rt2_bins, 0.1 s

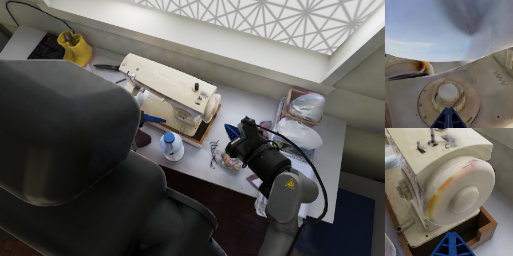R 319 -204 271, 41 76 -50, 88 -47 0, 0. L 259 15 194, 46 -80 -38, -1 42 -91, 0. Camera 71 -205 962, 27 14 -95, 47 -88 0

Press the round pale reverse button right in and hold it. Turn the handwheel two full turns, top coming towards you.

0 130 134 125 128 128 128 255 133 119 124 128 128 128 255
